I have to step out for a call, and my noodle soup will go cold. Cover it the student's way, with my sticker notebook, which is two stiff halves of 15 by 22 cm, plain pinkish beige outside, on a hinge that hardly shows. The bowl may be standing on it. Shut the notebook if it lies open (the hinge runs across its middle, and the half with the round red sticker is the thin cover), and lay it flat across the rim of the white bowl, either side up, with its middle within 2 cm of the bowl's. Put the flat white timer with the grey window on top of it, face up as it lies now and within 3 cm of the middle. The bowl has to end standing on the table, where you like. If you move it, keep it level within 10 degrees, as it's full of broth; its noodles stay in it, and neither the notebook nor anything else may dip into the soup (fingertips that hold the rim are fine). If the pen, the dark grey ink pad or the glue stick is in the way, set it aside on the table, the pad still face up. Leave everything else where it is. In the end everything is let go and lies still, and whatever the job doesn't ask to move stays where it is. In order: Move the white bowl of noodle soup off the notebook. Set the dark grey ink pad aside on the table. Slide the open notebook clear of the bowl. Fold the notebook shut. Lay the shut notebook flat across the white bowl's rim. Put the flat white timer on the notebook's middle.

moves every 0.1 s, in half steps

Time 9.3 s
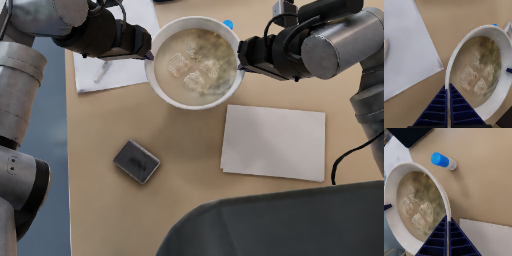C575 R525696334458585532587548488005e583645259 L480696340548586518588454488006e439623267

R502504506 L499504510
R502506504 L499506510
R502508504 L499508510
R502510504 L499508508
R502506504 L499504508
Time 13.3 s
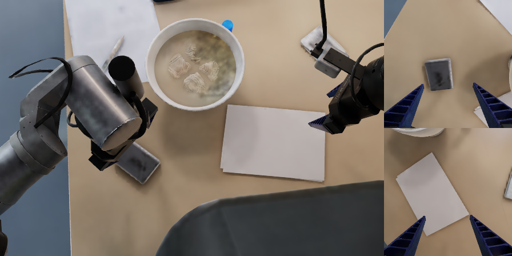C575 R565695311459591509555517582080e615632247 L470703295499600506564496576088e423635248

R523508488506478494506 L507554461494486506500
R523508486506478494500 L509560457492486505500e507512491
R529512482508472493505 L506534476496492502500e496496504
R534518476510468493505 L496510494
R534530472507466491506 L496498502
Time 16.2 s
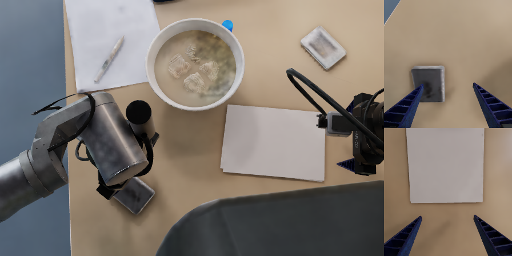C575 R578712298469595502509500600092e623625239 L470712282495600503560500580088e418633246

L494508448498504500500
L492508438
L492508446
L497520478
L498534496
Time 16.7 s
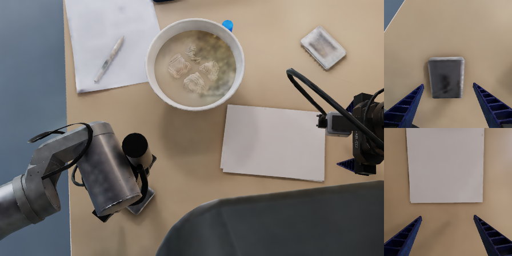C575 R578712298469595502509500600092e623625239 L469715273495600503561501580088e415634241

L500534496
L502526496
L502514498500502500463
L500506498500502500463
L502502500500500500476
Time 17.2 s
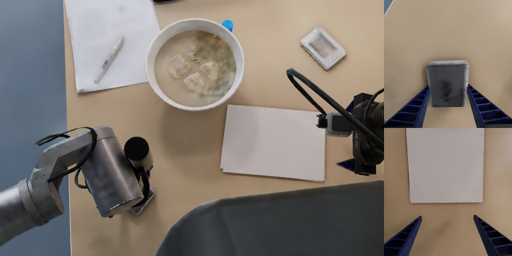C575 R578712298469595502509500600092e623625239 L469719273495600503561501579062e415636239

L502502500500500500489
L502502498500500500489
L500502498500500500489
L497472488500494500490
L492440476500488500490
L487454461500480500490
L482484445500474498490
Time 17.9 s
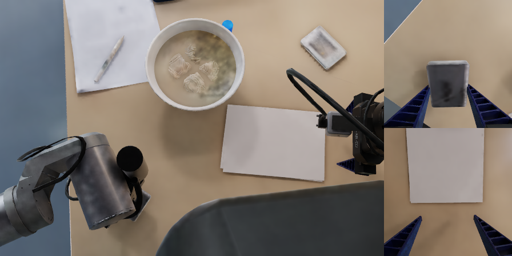C575 R578712298469595502509500600092e623625239 L467712268495600503553501585062e412634237

L477498433500472500490
L478498435500470500490
L482500437498470498490
L480500445500474500490
L487500461500482500490e482488475
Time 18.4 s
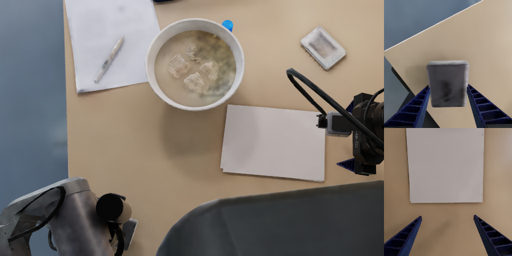C575 R578712298469595502509500600092e623625239 L462712253494600501528500596062e406633224

L494512472500490500490e489490487
L495520482500492500490
L493522480498492500490
L491518485498494500490
L493514488500494500490
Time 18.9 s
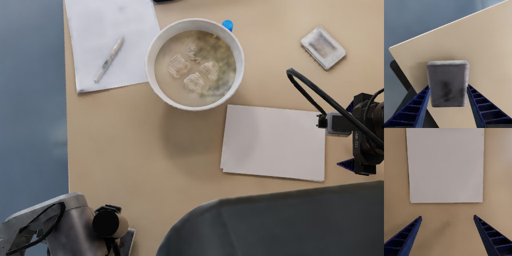C575 R578712298469595502509500600092e623625239 L461716247495600500520501598062e404633220

L495512492
L497508492
L498510496
L498512498
L500512498
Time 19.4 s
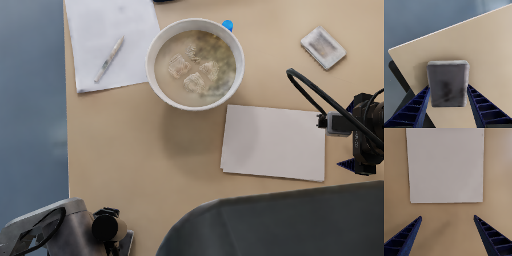C575 R578712298469595502509500600092e623625239 L460718246495600501519500598062e404633218

L502510498
L502506500
hold
hold
hold
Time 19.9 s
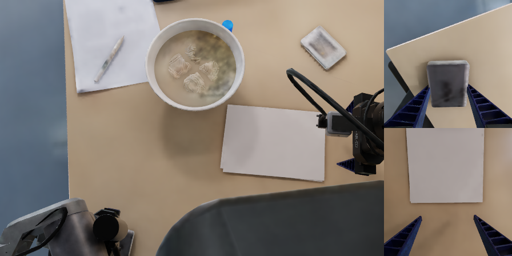C575 R578712298469595502509500600092e623625239 L460719246495600501519500598062e404633218

R496524498 L500502500500500500514
R494550498500502500500 L500500500500500500506
R490546495 L500500500500500500520
R490526497e497500512 L500500498500500500515
R472510498e499494516 L496470500502500498508
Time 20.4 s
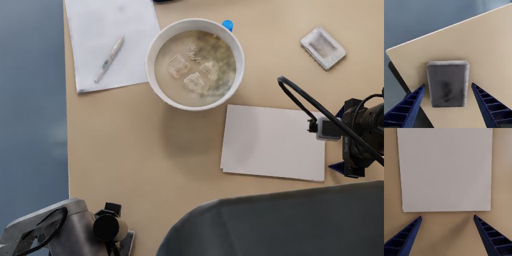C575 R576720298469595503510500600092e621628240 L460718246495600501519500598083e403632217

R461504493 L492440503504502498500
R449500491 L488430505506502498500
R439500486 L473450512517508491495
R429500483 L453468515529514486495
R453500487 L464486500516508493500
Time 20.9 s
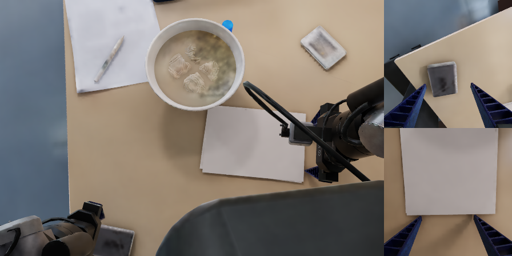C575 R564720296469595503510500599092e617631243 L454707249503599514524486596079e394618212

R455500487498500504500 L468494500515510491494
R441500484498500504500 L459494513527514484494
R451498487 L460498499516508493500e485434463
R455500489500500504500 L462498499514508493494
R443502486500502506500 L457494513525512486494
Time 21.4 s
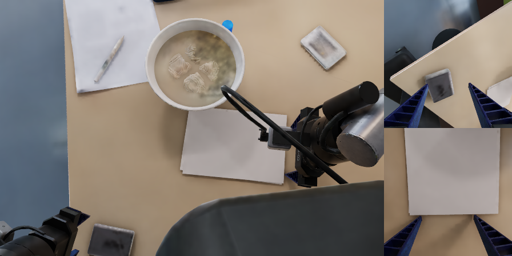C575 R551720293466594503510500599092e613636243 L446705252517593533531463588071e389598202

R453500485498498506500 L458502501514508495500
R457498489500500504500 L460502499514508493494
R441500486500500506500 L455492511527514486495
R453500485 L456502497514508495500
R455500489 L460504497514506493494
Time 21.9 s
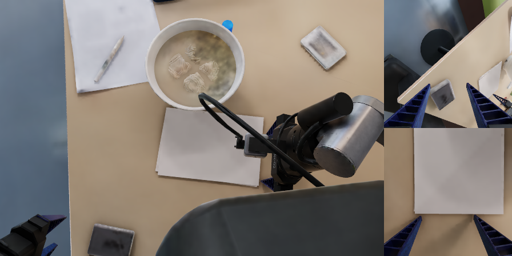C575 R539720290462593503510500600092e608640244 L437704253529584546535446577063e390590195

R439500486500502504500 L459496513527512484494
R451498485498500506500 L456504501516506493500
R457500487498500504500 L456506505518504495495
R441500488500500506500 L461502513527512486495
R455500487 L462508503516504493500
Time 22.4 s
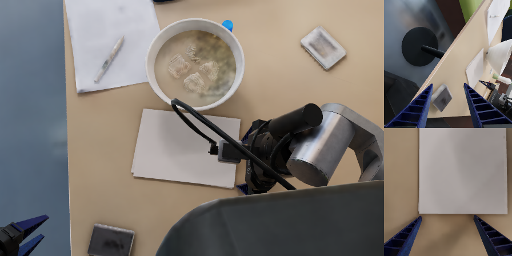C575 R525720287458591504510500600092e601645244 L429704255542570558534429561055e395600180

R457500489500500504500 L466512508518502493495
R441500486500500506500 L473512510529508484495
R455500485 L470514506517502491500
R459502489 L476526508520498493500
R441502488500502504500 L488534507531500486500
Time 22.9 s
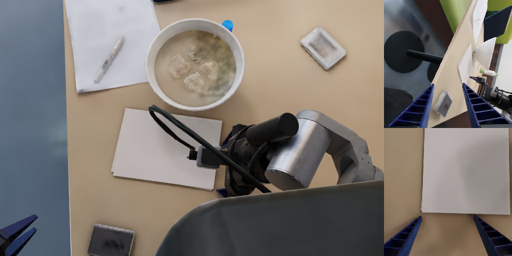C575 R515720285456590504510500600092e595648245 L424707257550554568530416545051e402615176

R455500487 L488530503517498491500
R460502495498496504500 L490536505515496491500
R442502498498494506500 L498544504529498484500
R426500499501490508500 L496538500517496489500
R430502503500486506500 L490516505504496498500e508524532
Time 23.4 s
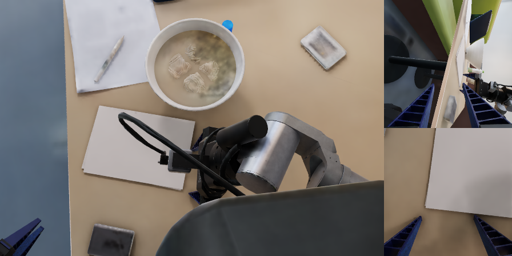C575 R498720284450587501503500600092e585651248 L423716257554533578519406527051e412637186

R434500505498488504500 L494502502
R444500504498490504500
R456502501500492502500
R476502500
R480502497500496500500
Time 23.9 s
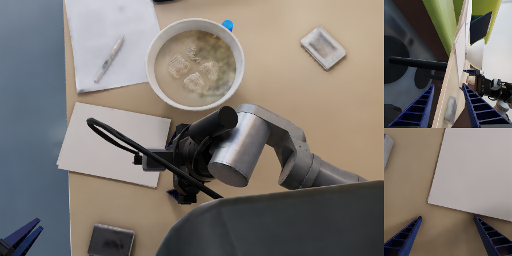C575 R487720285448586498496500600092e576650253 L423716257554533577519406528051e412637187

R478502498498496500500
R476500498498496500500e486490523
R480500499500496500500e492488523
R488502501
R490502499498498500500
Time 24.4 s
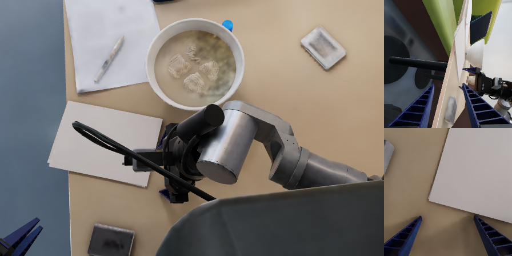C575 R483720285448586496492500600092e573649256 L423716257554534577519406528051e411637187

R486500497
R486500499500498500500
R486500499e493490517
R492502499e499488518
hold
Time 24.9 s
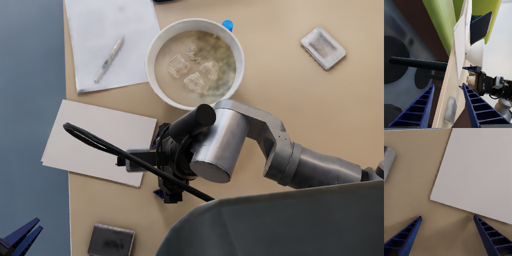C575 R480720285448585495491500600092e571647259 L423716257554534577519406528051e411637187

hold
hold
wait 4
R516474499 L498502524500500500495
R532450498 L495502546500500500495
R538438497 L496502556
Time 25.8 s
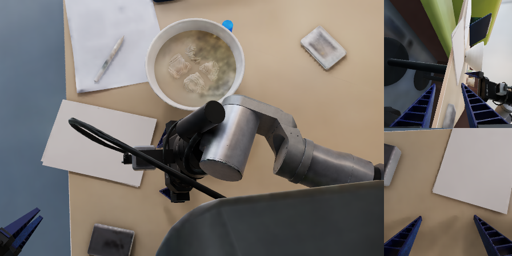C575 R484714284449586495492501600092e576646260 L422716264554533578519406528047e411638191

R522462497 L498504532
R528468502500502500500 L496502534
R546462503498508498500 L495506544
R557454508500510498500 L496502558
R532472502 L500504534
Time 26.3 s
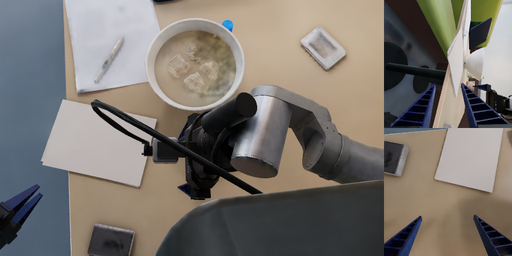C575 R494705285449586497496501600092e585644260 L421717274554533578519406528047e410640199

R537482510500508500500 L500504532
R555482514498514498500 L499508544
R567480519498518496500 L498502558
R539486509500512498500 L500502534
R541486509500512496500 L510508529
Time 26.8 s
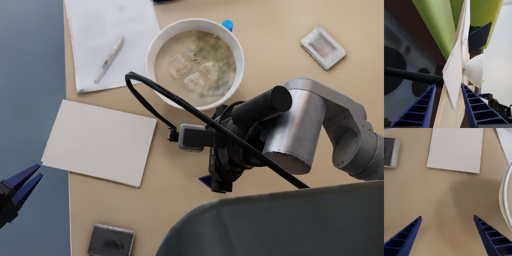C575 R506700289451587502508502600092e595641258 L420717286553534578519406527047e412642209

R557482512498514496500 L521516537
R567480519498518496500 L525514550
R541488511500512498500 L514512529e517510545
R541486511500510498500 L509508513e512504529
R557482514498516496500 L506508506
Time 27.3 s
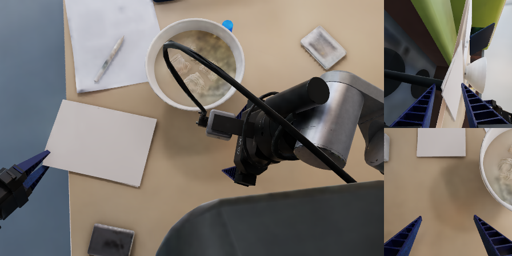C575 R520696293454589507521503598092e603638255 L424720293553534578519406528047e415644217

R570480521498518494500 L511506507
R541488509500510498500 L508504503
R539490517500512498500e517496485 L506502500500500498460
R552488525498516496500 L502502500500500500460e505502510
R566486532500520494500 L504502500500502500468
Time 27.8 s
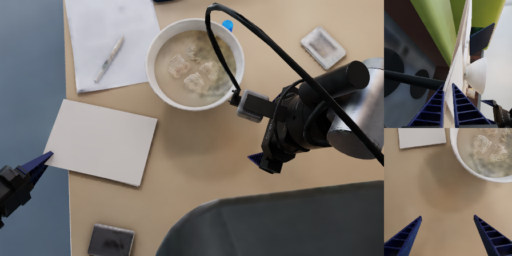C575 R533692298458590512534503594092e609634253 L425720295554533578519406527015e416644219

R541494517500512496500 L502502498500502500486
R538496521498510498500 L502506496498500500487
R551496537498516496500 L502506494498500500487
R561496548500520494500 L500504494
R536498526498510498500 L500504494
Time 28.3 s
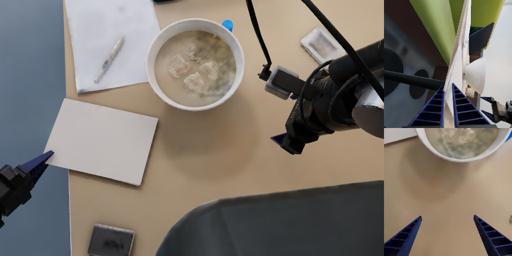C575 R545691306463592516546503589092e613630252 L425720295554533578518405527014e416644219

R532500532498510498500 L500504496
R541502547500514496500 L500504496
R550502559500518496500 L500504496
R529502536500510498500 L500504496
R525504538500508498500 L503504482498492500490
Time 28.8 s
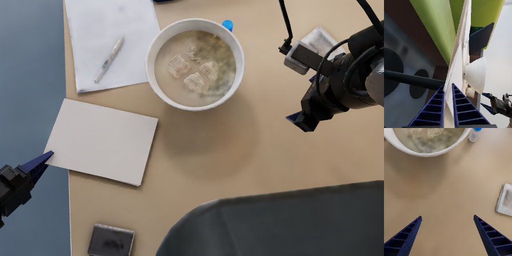C575 R554691316467593518555503583092e613628255 L425720294553533578518405527014e416644217

R532506554500512496500 L504504468500482500490
R536508562500516496500 L505502456500478500490
R521506539500508498500 L504500472498488500490
R523508539498508498500 L502500474498488500490
R530508552498512498500 L502500470500482500490
